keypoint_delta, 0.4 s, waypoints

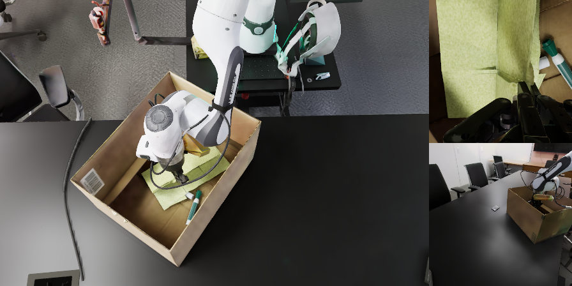R -123 1033 407, 3 100 -4, 58 -5 -81, 6. Camera 1149, -1 89 46, 100 1 0

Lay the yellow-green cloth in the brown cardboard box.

R498534515508499502501500511
